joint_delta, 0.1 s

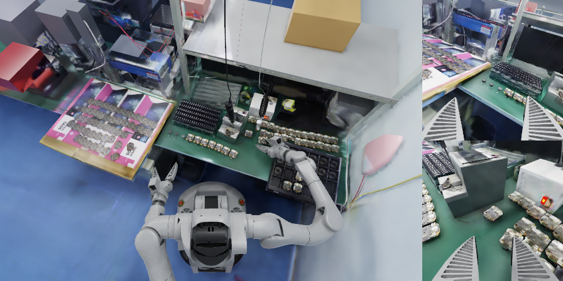R joints -90 -75 11 -108 59 -37 21, 557 -330 80, 63 39 -67, 53 -85 0, 66. L joints 140 -17 -10 -168 -16 31 -12, 359 260 177, 94 0 -35, 11 -95 29, 119. Camera -105 -6 1406, 46 0 -89, 0 -100 -1

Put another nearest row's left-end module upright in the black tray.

R589511429504498488481501
